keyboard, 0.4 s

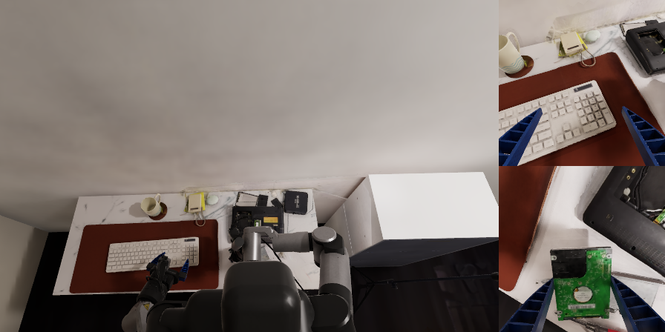R -63 1302 205, -21 98 4, 83 16 54, 69. L -340 1216 176, 20 60 78, 97 2 -25, 102. Camera 1366, -1 89 45, 100 2 0

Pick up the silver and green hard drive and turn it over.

R> d18 r30 w12 k5 e5 j15 x17
